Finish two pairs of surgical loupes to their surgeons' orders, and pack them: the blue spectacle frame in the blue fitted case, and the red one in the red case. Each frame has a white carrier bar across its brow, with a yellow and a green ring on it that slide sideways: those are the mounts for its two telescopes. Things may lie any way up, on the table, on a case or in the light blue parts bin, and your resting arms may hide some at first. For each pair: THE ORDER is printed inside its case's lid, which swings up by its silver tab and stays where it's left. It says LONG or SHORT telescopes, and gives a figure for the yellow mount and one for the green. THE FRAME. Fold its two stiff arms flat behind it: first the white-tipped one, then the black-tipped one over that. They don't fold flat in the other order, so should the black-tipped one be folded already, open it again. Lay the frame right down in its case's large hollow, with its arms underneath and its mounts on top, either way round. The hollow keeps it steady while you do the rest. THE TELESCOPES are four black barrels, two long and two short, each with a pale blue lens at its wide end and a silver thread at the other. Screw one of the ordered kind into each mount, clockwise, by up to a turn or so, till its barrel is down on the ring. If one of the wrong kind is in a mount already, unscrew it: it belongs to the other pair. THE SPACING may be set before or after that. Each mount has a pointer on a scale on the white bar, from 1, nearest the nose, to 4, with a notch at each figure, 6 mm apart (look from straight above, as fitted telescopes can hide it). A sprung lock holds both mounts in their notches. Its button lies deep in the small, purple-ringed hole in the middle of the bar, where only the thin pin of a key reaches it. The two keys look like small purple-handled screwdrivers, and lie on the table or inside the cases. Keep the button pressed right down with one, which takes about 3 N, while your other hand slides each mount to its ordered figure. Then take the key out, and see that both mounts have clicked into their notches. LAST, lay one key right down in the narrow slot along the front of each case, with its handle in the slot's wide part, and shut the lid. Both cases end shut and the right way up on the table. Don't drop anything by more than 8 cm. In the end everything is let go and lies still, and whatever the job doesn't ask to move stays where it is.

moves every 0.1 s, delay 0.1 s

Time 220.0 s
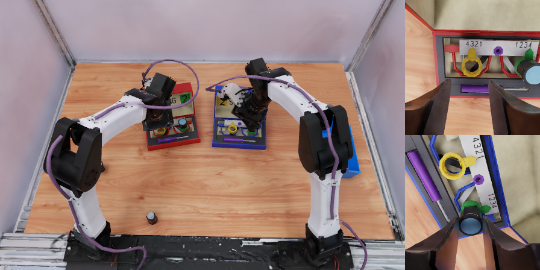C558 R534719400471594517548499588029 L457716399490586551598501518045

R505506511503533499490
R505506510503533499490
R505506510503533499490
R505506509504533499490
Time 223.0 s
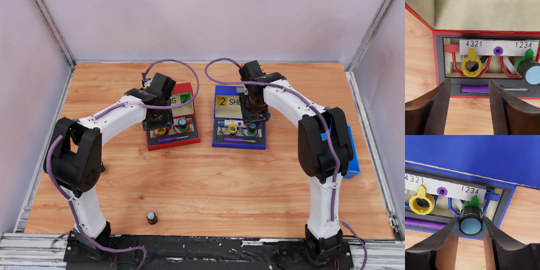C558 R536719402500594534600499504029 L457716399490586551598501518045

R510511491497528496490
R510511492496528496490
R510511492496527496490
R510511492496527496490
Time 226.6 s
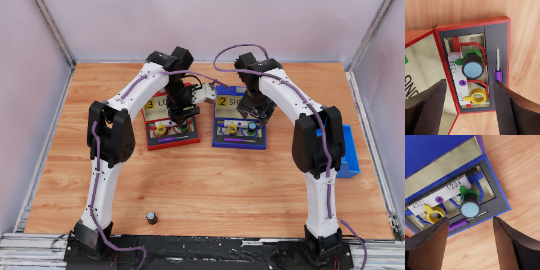C558 R537712400519595525583498444055 L477712405531595501501501400056

R501498502 L505500499499504496500
R501498501 L504501498498503497500
R501498501 L505501497498503497500
R501498501 L504501498498502497500
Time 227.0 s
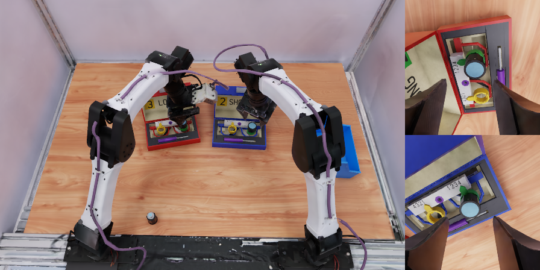C558 R537712400519595525583498444055 L477712405531595501499502400056

R500498501 L504501498498502497500
R500498501 L503501498498501498500
R501498501 L502501498
R501498501
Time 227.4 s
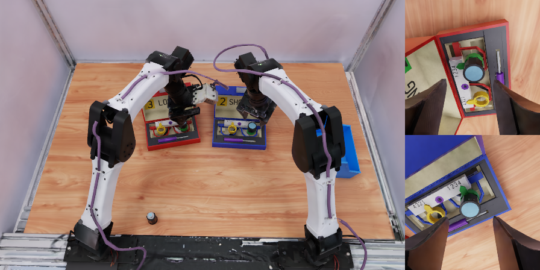C558 R537712401519595526583498444055 L478712405534594500498500400056

R500498501
hold
hold
hold
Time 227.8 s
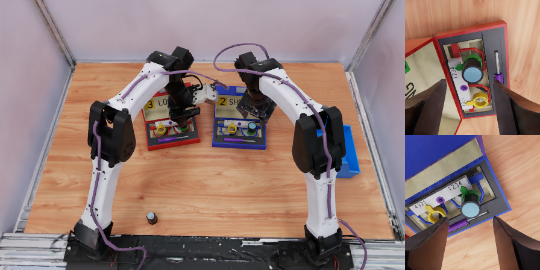C558 R537711401519595526583499444055 L478712405534594499498500400056

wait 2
L503507503502500500500
L505513505503500499500
L505515505504501499500
L503519504
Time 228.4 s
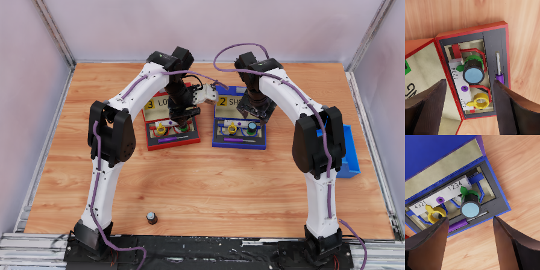C558 R537711401519594526583499444055 L479714405534594499498500400056

L503516503
L503512504503500499500
L503511503
L502508503
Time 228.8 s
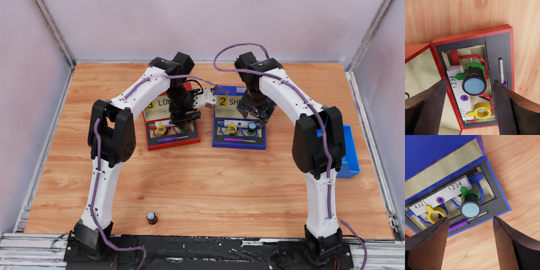C558 R537711401519594526583499444055 L479718406534594500498501400056

L500506499501500500500
L499504495499500501500
L497504492
L497504492
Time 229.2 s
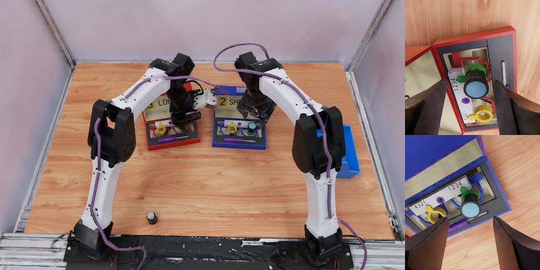C558 R537711401519594526583499444055 L479719405534594500498500400056

L497504493
L499500496
L500498497
L500498497
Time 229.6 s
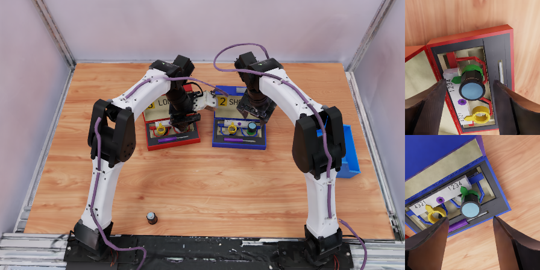C558 R537711401519594526583499444055 L478720405533594498498499400056

L500498497
L500498497
L500496499
L501493501
L502491503
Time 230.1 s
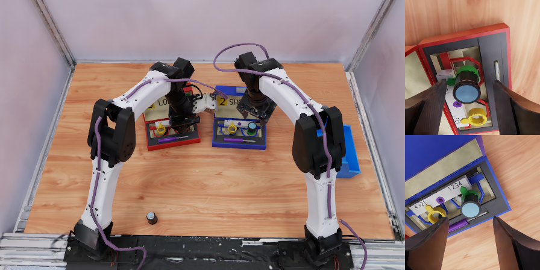C558 R537711401519594526583499444055 L478722403533594497498498400056

L502493503
L501497501
hold
hold
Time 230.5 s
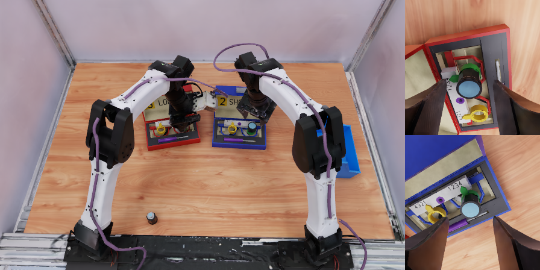C558 R537711401519594526583499444055 L479720404534594499497500400056

hold
L499502500
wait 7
L500501500499500501460
L500503500499500501460
L500503500499500501467
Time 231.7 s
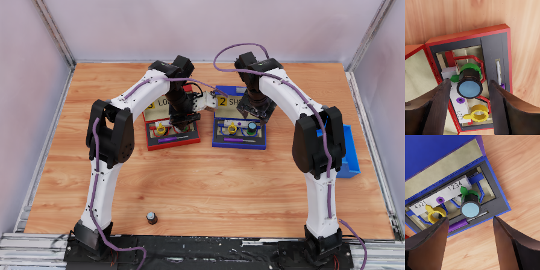C558 R537711401519594526583499444055 L478720404533594500497500400030

L500503500499500500484
L500503500499500500484
L500503500499500500484
L500506500
L500507500
L501509503
L503511505501500499490
L501512503500500500490
L500513500499500500490
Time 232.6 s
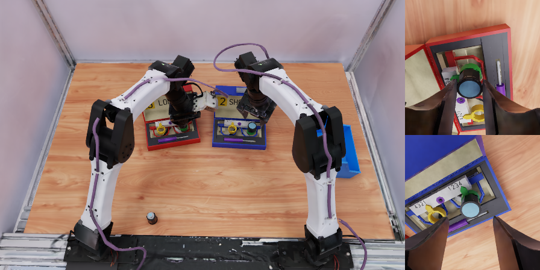C558 R537711401519594526583499444055 L479720404534594500497501400030

L499514499
L499515499
L500514504500493501490
L500513510502486501490
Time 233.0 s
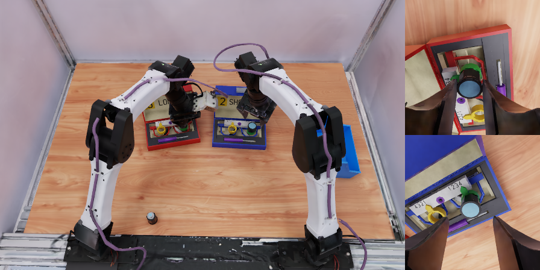C558 R537711401519594526583499444055 L479720404534594501499501400030

L500512511502479501490
L500511511502475501490
L499511511502472500490
L499511511502470500490
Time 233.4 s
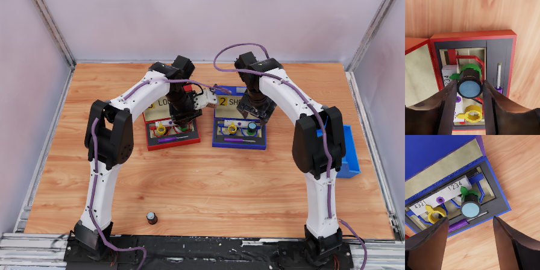C558 R537711401519594526583499444055 L479720405532594507520501402030

L499510511502469500490
L499510511502469500490
L499510511502469500490
L498510511503469499490
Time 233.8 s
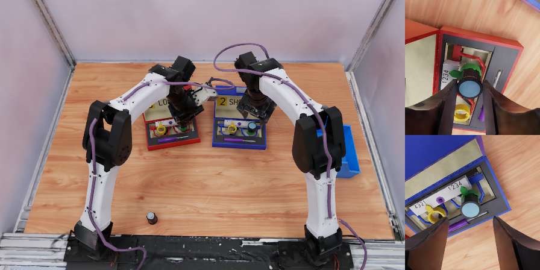C558 R537711401519594526583499444055 L478720405529594515543501410030

L498510511503468499490
L498510511503468499490
L499509510502468499490
L499510509502468500490
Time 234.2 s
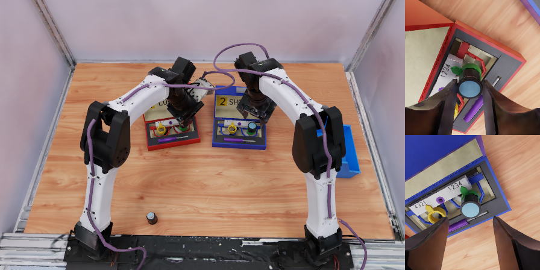C558 R537711401519594526583499444055 L478719406524594523568501427030

L497511506501468500490
L495512502500468501490
L494512501499468501490
L493513498498468502490
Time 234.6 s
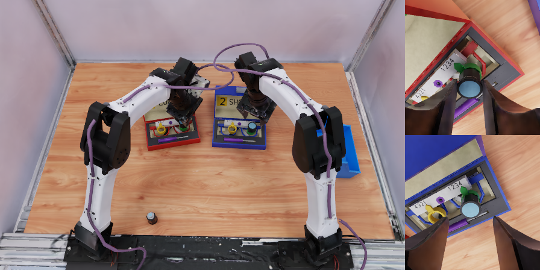C558 R537711401519594526583499444055 L478719406518594529583501445030

L491513496497468503490
L490513494496468504490
L490513494496468504490
L490513494496468504490
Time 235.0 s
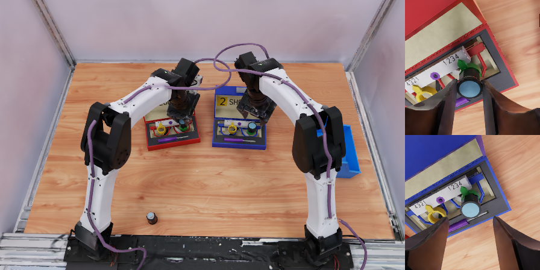C558 R537711401519594526583499444055 L477719406510594533595501470030

L490513493496468504490
L490513494496468504490
L490514494496468504490
L491515494496468504490
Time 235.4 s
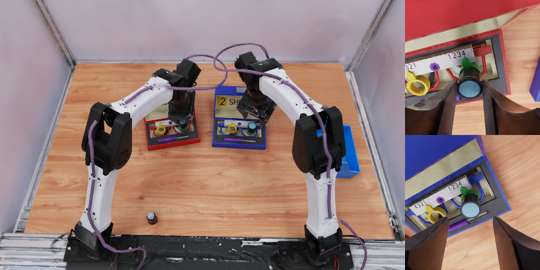C558 R537711401519594526583499444055 L476719406501594534600500497030

L491516494496468504490
L491516494496468505490
L491517494496468505490
L491517494496469505490
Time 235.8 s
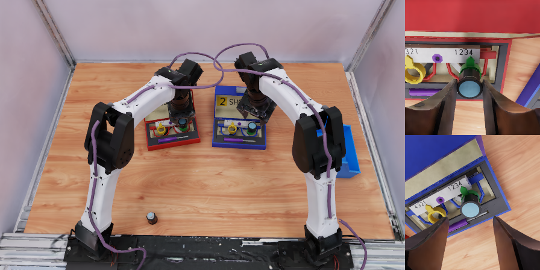C558 R537711401519594526583499444055 L476719406491594533596500528029

L490517493496469505490
L490517493496469505490
L491518493496468505490
L491518493496468505490
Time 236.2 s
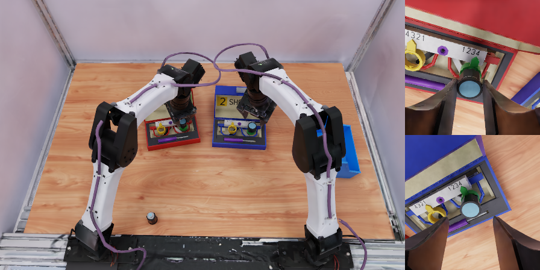C558 R537711401519594526583499444055 L475719405483594530587500550029

L492518493496470504490
L492519492496471504490
L495519494496479503490
L497520497497486502490
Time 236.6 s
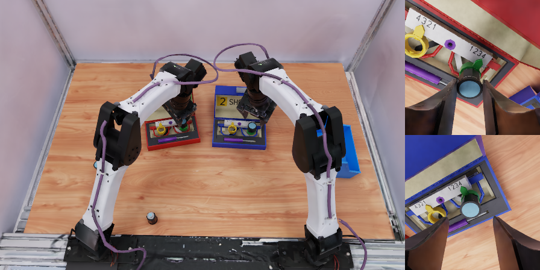C558 R537711401519594526583499444055 L475719405477594525571499570029

L500521499497493502490
L500521500497496502490
L500521500497497502490
L500521500497497502490
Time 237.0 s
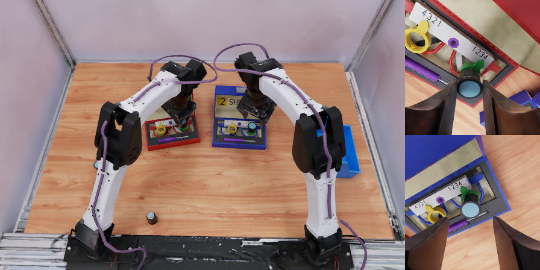C558 R537711401519594526583499444055 L475719405477594524568498573029

L500521500497498502490
L500521500497498502490
L500521500497498502490
L500521500497498502490
L500500500500500500490
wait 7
L500501500500500500528
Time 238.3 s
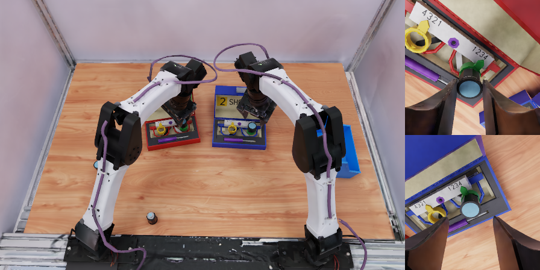C558 R537711401519594526583499444055 L475719405477594524568498573030

L500501500500500500528
L500501500500500500525
hold
hold
